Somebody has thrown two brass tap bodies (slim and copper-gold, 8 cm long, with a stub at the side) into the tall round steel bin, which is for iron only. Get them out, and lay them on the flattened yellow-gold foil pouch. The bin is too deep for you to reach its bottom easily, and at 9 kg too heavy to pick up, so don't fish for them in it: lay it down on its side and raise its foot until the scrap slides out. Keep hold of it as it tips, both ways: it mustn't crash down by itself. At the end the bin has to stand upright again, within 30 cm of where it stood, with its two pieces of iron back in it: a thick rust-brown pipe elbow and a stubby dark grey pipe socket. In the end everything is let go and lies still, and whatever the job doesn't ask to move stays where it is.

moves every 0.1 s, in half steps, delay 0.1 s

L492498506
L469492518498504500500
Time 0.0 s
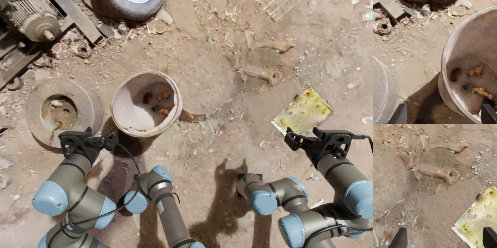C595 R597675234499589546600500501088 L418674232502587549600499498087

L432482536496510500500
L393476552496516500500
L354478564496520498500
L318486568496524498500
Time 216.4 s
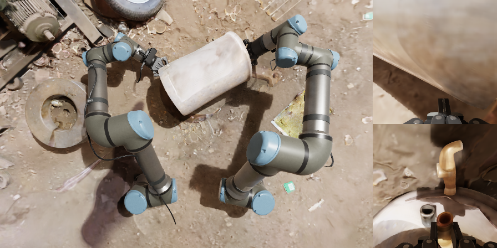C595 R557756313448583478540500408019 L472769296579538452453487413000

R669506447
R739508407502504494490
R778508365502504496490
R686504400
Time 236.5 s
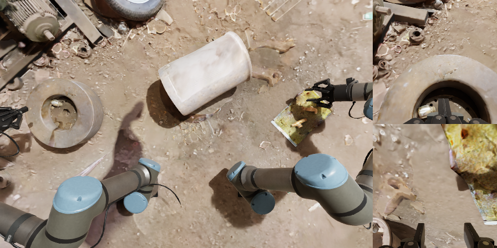C595 R640747269438578499532523408050 L322699249535581547582498442000

R475488517507486512500
R475490517507486510500
R479494513506490508500
R479492513506490508500
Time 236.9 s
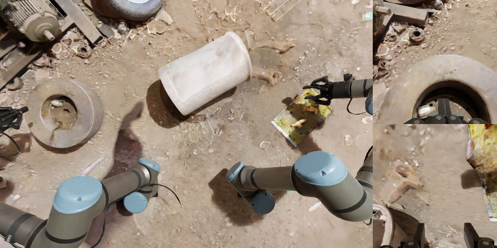C595 R636744271434575497537529412050 L322699249535581547582498442000

R477492513507490510500
R475490517509488513500
R475490517507488510500
R481494513506490508500
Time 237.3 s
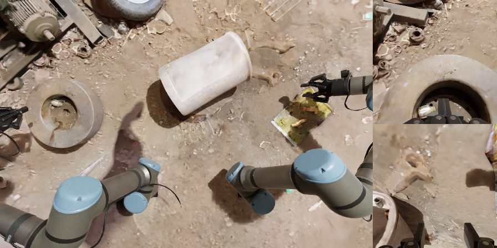C595 R632742274429570496541537416050 L322699249535581547582498442000

R479494513506490508500
R479492513507490510500
R473488517509488511500
R473490515509488511500
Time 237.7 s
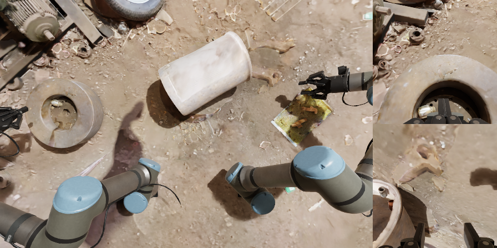C595 R628739277425566494544543421050 L322699249535581547582498442000

R481494511506492508500
R481494511506492508500
R479492513506492508500
R473490517509490511500
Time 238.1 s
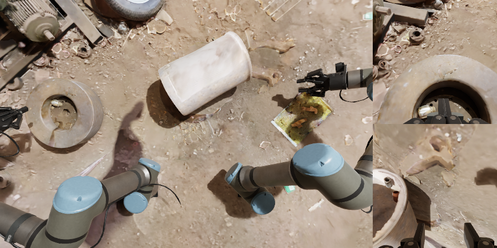C595 R624737279422563493546549426050 L322699249535581547582498442000

R475490517509490513500
R481494511506492508500
R481494511506492508500
R479492513508494508500
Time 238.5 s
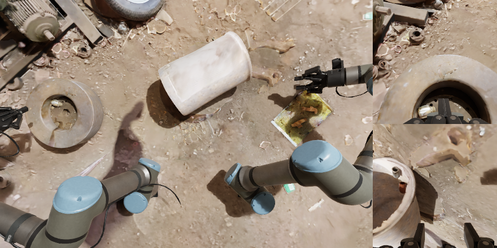C595 R621735281420559492547554430050 L322699249535581547582498442000

R473488517509492513500
R473488515509492513500
R481494511506492508500
R481494511506494508500
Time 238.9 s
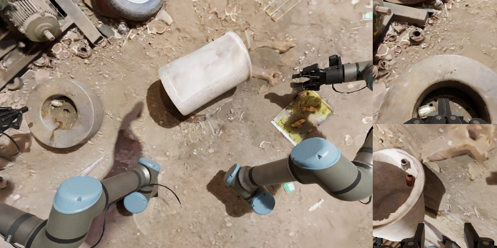C595 R616733284416553491546562436050 L322699249535581547582498442000

R479494513508494508500
R473490515509492513500
R475490515509492511500
R483494511506494508500
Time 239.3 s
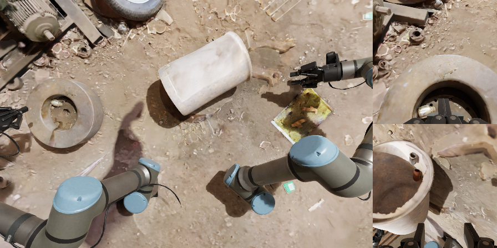C595 R613731286414549490545567441050 L322699249535581547582498442000

R481494511506494508500
R479492513508494508500
R473490517509492511500
R473490515509494511500
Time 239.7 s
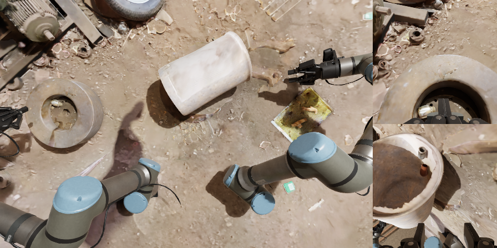C595 R608728288411545489544572447050 L322699249535581547582498442000

R481496511506496508500
R481494509508496508500
R481492513508496508500
R475488515509494513500
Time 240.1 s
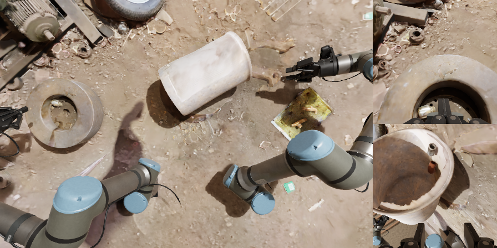C595 R605726291409540488541577452050 L322699249535581547582498442000

R475490517509494513500
R481496511506496508500
R481496511506496506500
R479494511506496508500
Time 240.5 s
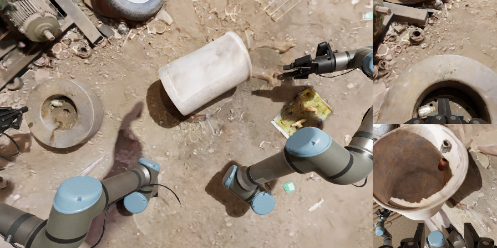C595 R601724293408536487538581456050 L322699249535581547582498442000

R473488515509494511500
R473490515509496511500
R483494511508498506500
R483496511506498508500
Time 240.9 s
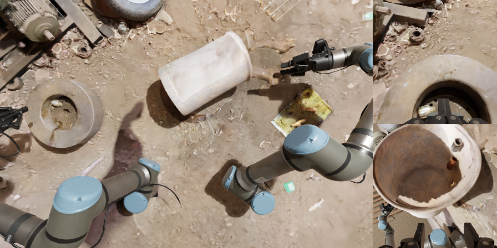C595 R597722295406532487534586462050 L322699249535581547582498442000

R481494511508496508500
R473490515509496511500
R473490515509496511500
R473490517509498511500
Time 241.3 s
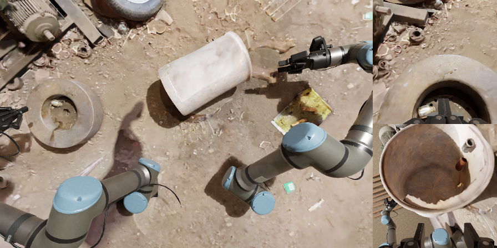C595 R593720298405527487530590467050 L322699249535581547582498442000

R475490517509496511500
R473490517509498511500
R475492515507496510500
R473492515507498510500
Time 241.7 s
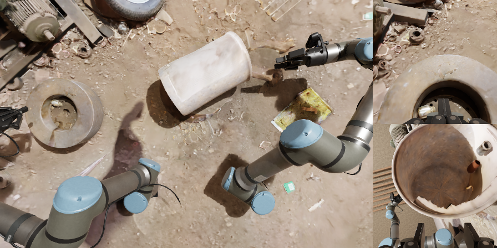C595 R589717300403522486525593473050 L322699249535581547582498442000

R475490515509498511500
R473490517509500511500
R473492515509498511500
R473492515507498510500
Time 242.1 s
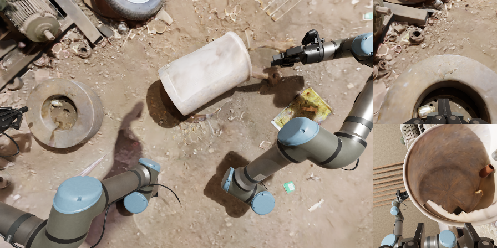C595 R584715303402517487519596479050 L322699249535581547582498442000

R473492515510498509500
R473490517510500509500
R473492515510500509500
R475492515507500510500
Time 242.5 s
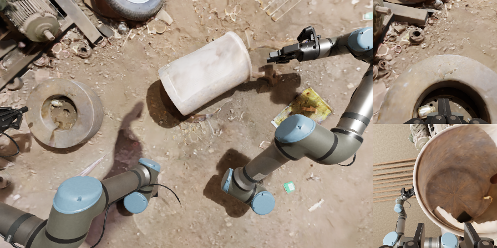C595 R579712306402511487513598485050 L322699249535581547582498442000

R475492513508500508500
R477492515508500508500
R479494511508500506500
R481496511506500506500
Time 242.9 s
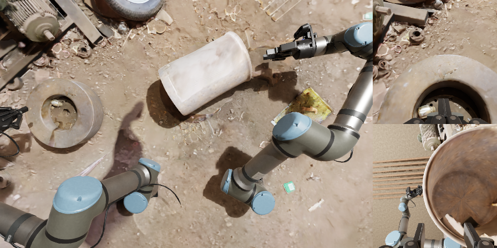C595 R574710308401507487508599491050 L322699249535581547582498442000

R483498509504500504500
R483498509504500504500
R486498507504500504500
R486498507504502504500
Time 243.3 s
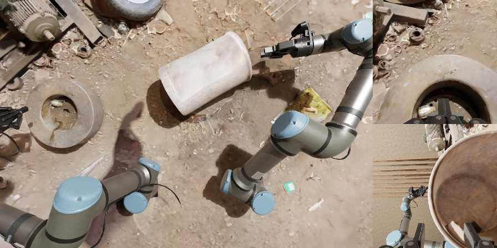C595 R572709309401505488506600493050 L322699249535581547582498442000

R490500507504502504500
R490500505
R490500505504500504500
R490500505
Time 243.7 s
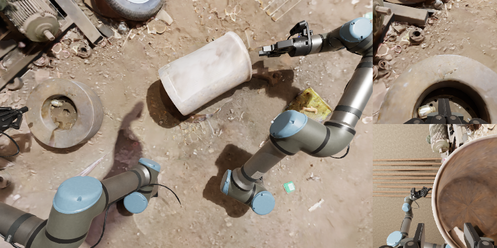C595 R570708310401503489504600495050 L322699249535581547582498442000

R492500506
R494502504502500502500
R496504502
R496504502
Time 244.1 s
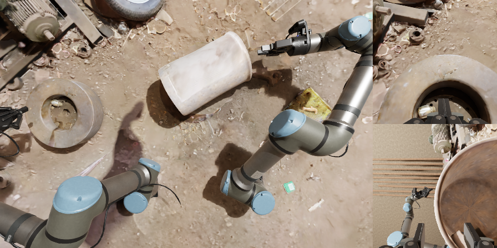C595 R568707311401502489502600498050 L322699249535581547582498442000

R494502504
R494502504
R494502504502500502500
R496502502
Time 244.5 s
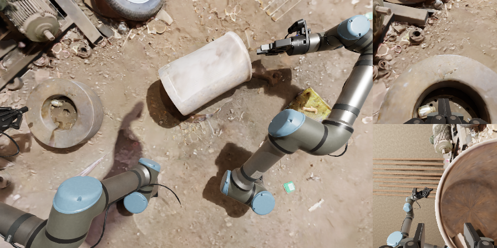C595 R568707312401502489502600498050 L322699249535581547582498442000

R496502504
R496502504
R494502504500500502500
R494502502
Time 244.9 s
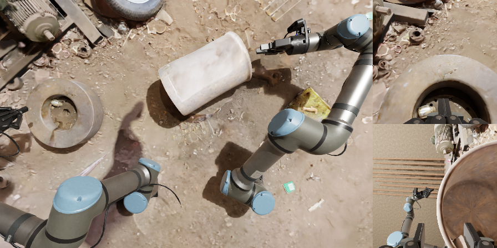C595 R567706312401501489501600499050 L322699249535581547582498442000

R496504502
R496504504502500502500
R496504504
R496504502
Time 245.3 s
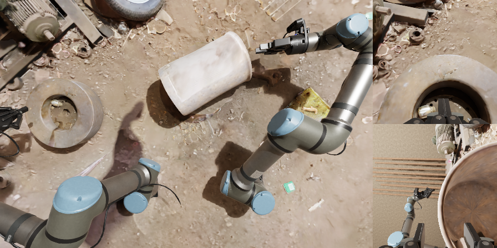C595 R566706312401500489500600500050 L322699249535581547582498442000

R498504500
R500504500
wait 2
R462504500
R390504494
R360502489
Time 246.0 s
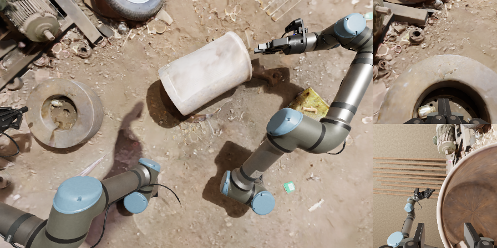C595 R562707313401500489500600500050 L322699249535581547582498442000

R408496489
R472498495
hold
hold
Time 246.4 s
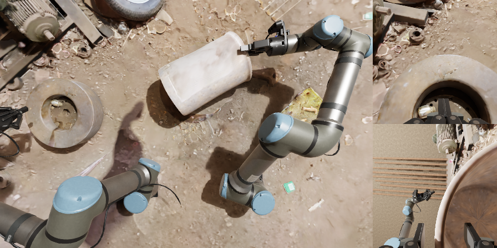C595 R547707311401500489500600499050 L322699249535581547582498442000

hold
hold
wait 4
R502500500500500500460
R502500500500500500460
